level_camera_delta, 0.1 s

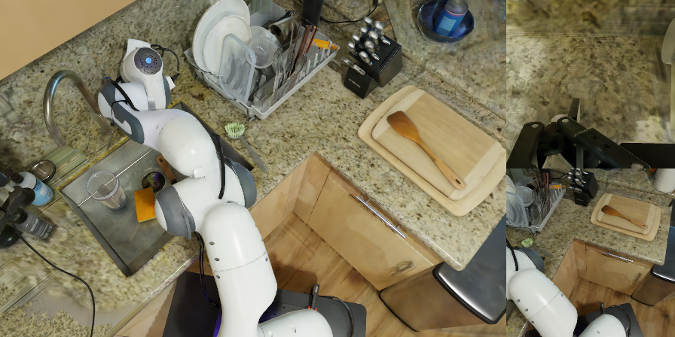R -425 960 809, -47 75 46, -70 0 -71, 88. Camera 1081, 0 90 44, 100 0 0

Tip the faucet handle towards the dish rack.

R507502503499500499500
